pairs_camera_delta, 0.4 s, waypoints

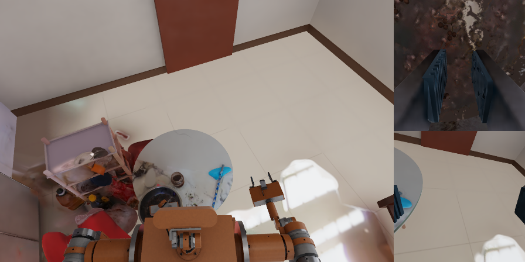R 357 261 1270, -4 -59 81, 94 -30 -17, 88. L -189 493 1381, -6 45 89, 99 -11 13, 19. Camera 1470, -2 -55 -83

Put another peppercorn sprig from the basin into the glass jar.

L: position x=-8 y=+47 z=-12 rotation rx=+3.2 ry=-11.1 rz=-23.7 grip=-1
